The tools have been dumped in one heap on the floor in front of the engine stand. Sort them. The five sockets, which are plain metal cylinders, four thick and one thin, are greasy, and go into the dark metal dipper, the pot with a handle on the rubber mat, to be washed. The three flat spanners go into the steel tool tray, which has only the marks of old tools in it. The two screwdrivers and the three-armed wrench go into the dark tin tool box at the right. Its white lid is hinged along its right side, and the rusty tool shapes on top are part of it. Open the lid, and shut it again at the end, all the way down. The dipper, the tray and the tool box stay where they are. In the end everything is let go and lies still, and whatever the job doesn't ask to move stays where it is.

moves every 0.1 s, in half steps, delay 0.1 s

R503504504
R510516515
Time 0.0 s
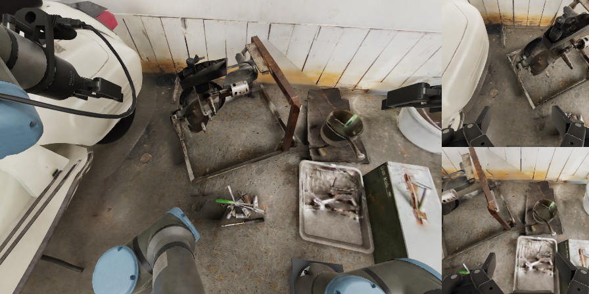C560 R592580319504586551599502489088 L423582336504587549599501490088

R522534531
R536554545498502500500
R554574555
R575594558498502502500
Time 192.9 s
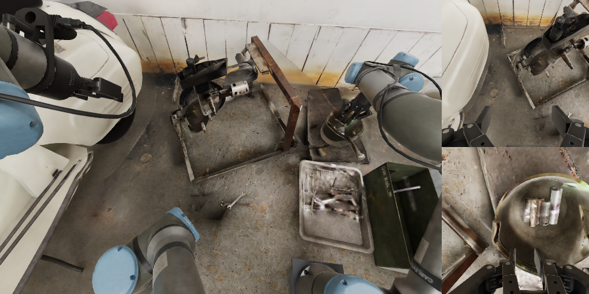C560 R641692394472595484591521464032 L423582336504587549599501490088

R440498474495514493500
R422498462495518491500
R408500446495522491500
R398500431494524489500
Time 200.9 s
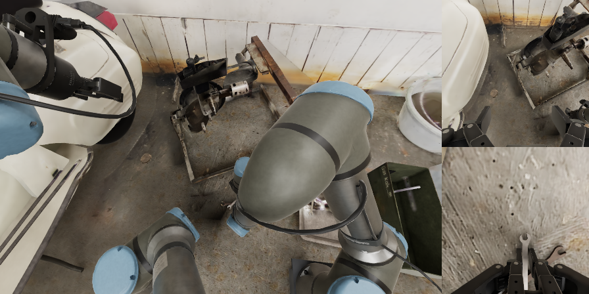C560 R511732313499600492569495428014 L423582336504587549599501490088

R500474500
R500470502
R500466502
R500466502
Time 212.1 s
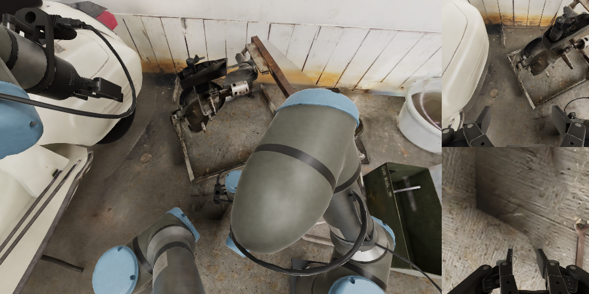C560 R506730304500600500505500600038 L423582336504587549599501490088

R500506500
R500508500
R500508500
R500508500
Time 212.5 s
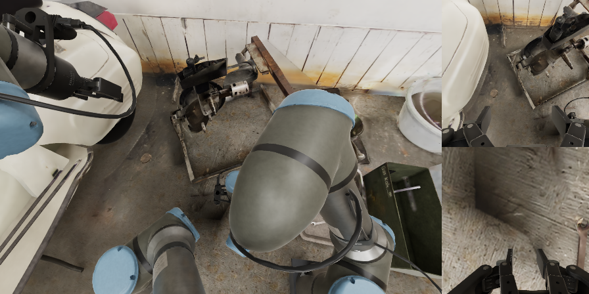C560 R506731304500600500505500600038 L423582336504587549599501490088

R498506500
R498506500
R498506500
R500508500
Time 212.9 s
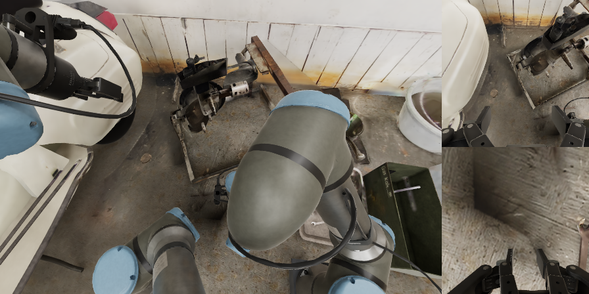C560 R506732304500600500505500600038 L423582336504587549599501490088

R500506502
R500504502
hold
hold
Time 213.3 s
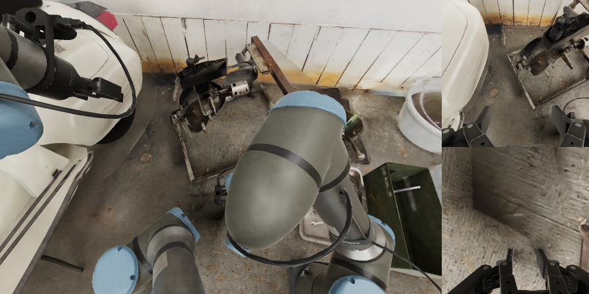C560 R506733304500600500505500600038 L423582336504587549599501490088

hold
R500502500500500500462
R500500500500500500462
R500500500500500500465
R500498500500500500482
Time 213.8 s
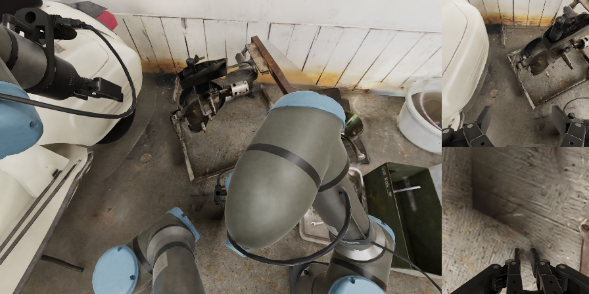C560 R506733304500600500505500600011 L423582336504587549599501490088

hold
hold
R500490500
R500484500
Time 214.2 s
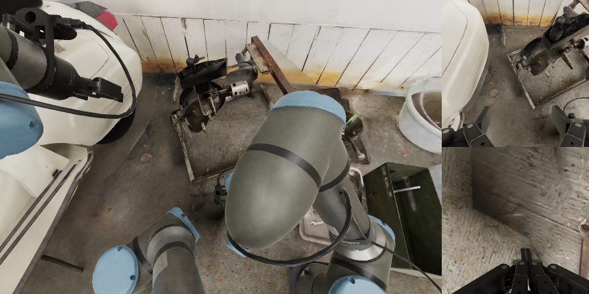C560 R506733304500600500505500600001 L423582336504587549599501490088

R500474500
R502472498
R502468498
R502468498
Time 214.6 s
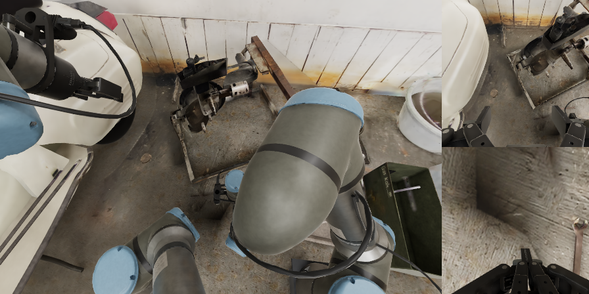C560 R506729304500600500505500600001 L423582336504587549599501490088

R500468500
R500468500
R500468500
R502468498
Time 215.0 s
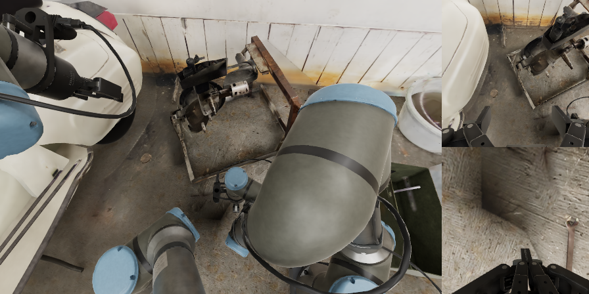C560 R506723304500600500505500600001 L423582336504587549599501490088

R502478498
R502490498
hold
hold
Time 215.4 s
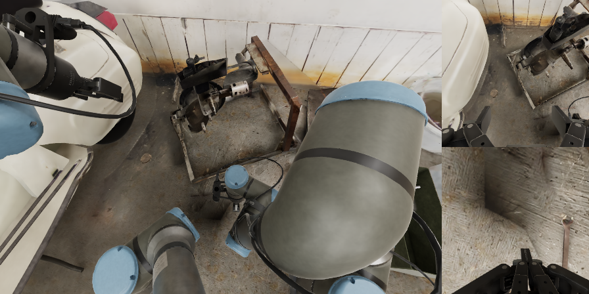C560 R506719304500600500505500600001 L423582336504587549599501490088

hold
R503504510500500500538
R505506522500500500538
R506508531500500500536
R508508531500500500522
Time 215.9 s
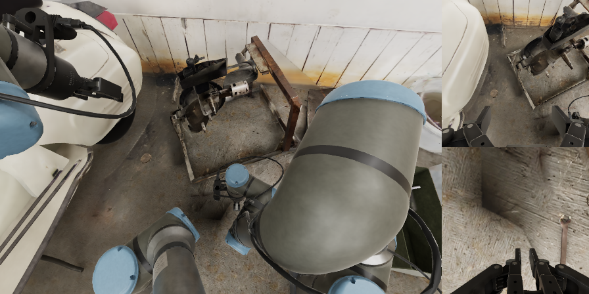C560 R506720306500600500505500600023 L423582336504587549599501490088

R508510529500500500509
R508510529
R506510529
R508510531
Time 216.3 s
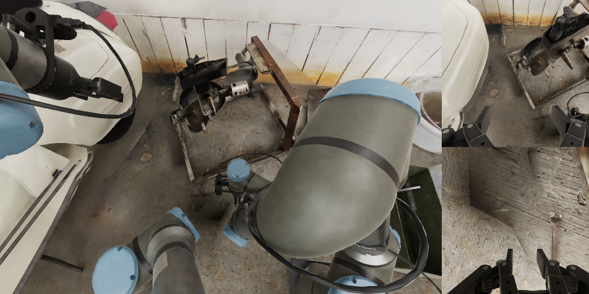C560 R508721311500600500505500600039 L423582336504587549599501490088

R508510531
R508510531
R508508529500498500500
R508508529
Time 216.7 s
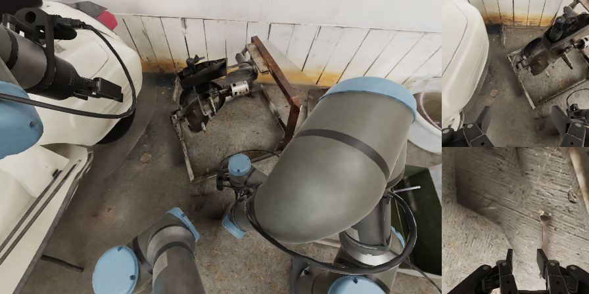C560 R509723317500600500505500600039 L423582336504587549599501490088

R508508529
R508510529
R507508519
R506508517
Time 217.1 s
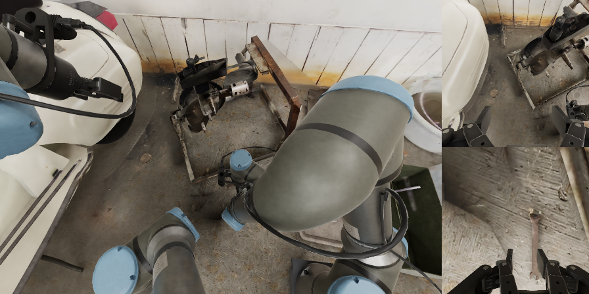C560 R510724321500600500504500600039 L423582336504587549599501490088

R504506518
R505508522
R504510516
R504514512
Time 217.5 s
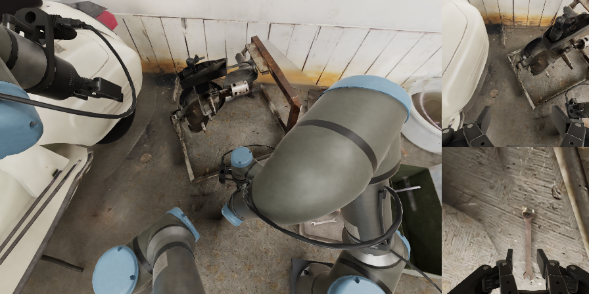C560 R511725324500600500504500600039 L423582336504587549599501490088

R503514510
R501512510
R501512508
R501512504
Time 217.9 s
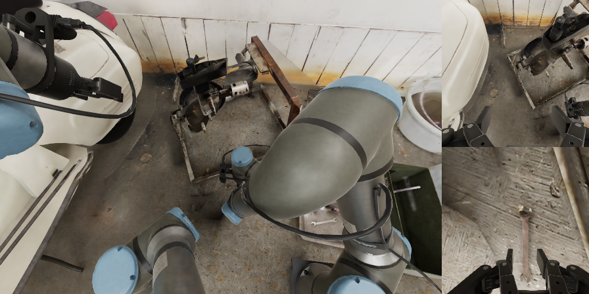C560 R512727326500600500504500600039 L423582336504587549599501490088

R500512502
R500512502
R500512502
R500510502
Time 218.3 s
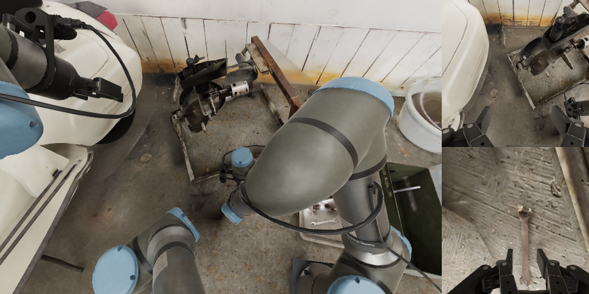C560 R512729326500600500504500600039 L423582336504587549599501490088

R500506502
R500506502
R500506502
R500508502
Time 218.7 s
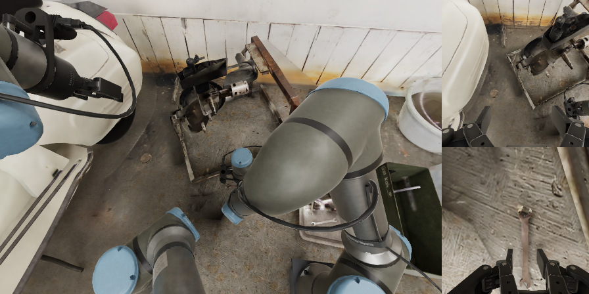C560 R512730326500600500504500600039 L423582336504587549599501490088

R500506502
R500508502
R498506502
R498508502
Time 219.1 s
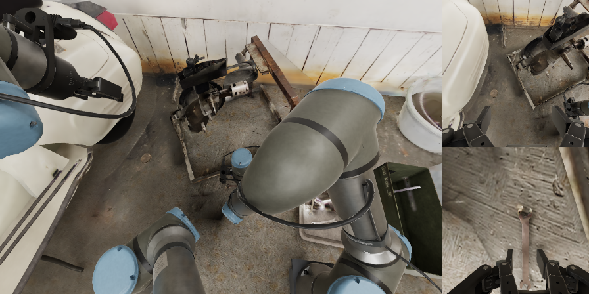C560 R512731326500600500504500600039 L423582336504587549599501490088

R498506502
R500508502
R500506502
R500506502
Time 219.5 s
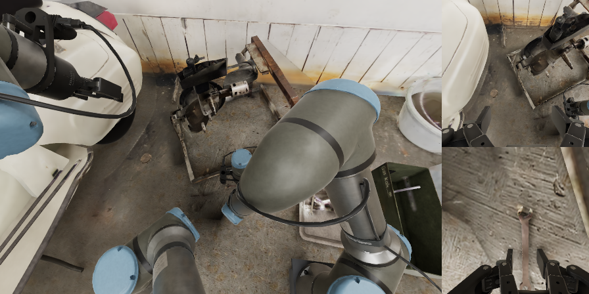C560 R512732326500600500504500600039 L423582336504587549599501490088

R500504502
hold
hold
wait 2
R500500500500498500462
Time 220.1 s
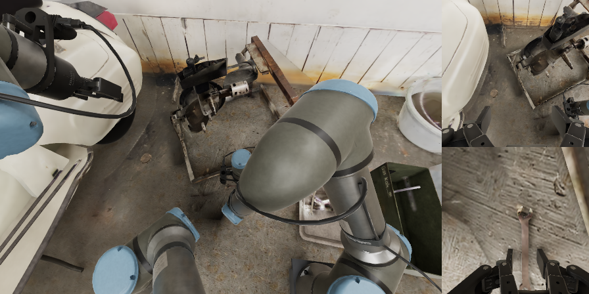C560 R512733326500600500504500600039 L423582336504587549599501490088

R500500500500498500462
R500500500500498500464
R500500500500500500481
R500498500500500500483
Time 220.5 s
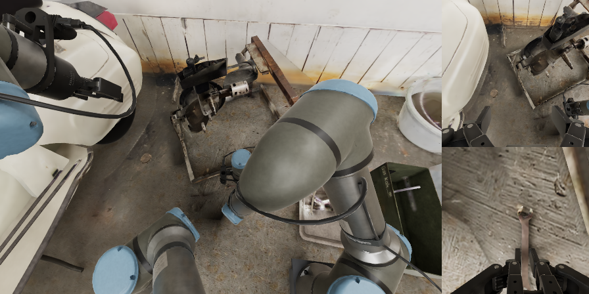C560 R512733326500600500503500600017 L423582336504587549599501490088

R500498500500500500484
R500490500500500500483
R500484500
R500474500
R500470498
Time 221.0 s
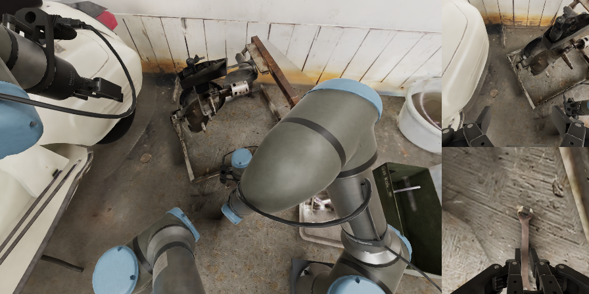C560 R512731327500600500504500600017 L423582336504587549599501490088

R500466498
R500466498
R500468500
R500468500
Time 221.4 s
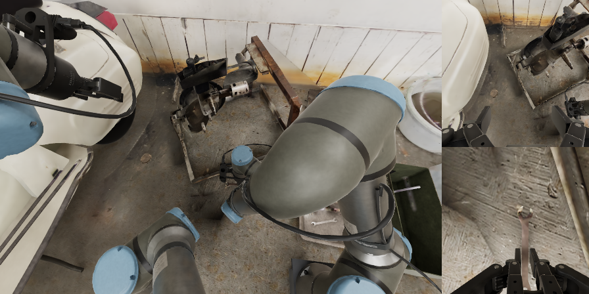C560 R512726327500600500504500600017 L423582336504587549599501490088

R502468498
R502466498
R502478498
R500490500
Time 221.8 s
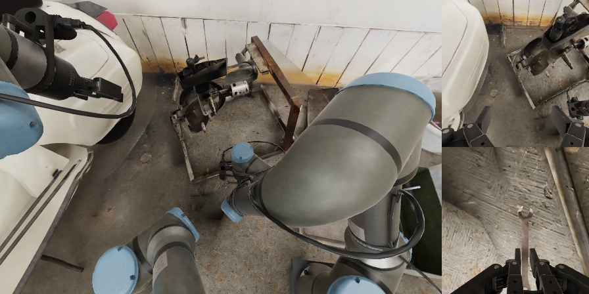C560 R512720327500600500504500600017 L423582336504587549599501490088

hold
hold
R525498503500504500490
R584492511500518502490
R662484516501534504490
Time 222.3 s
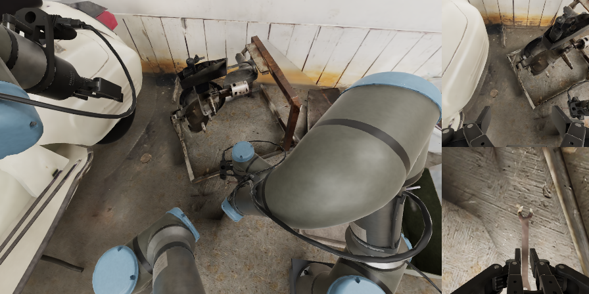C560 R514719327500600500505500600017 L423582336504587549599501490088

R717478507501546504490
R728476487501548504490
R700478471501544504490
R633484472503530504490
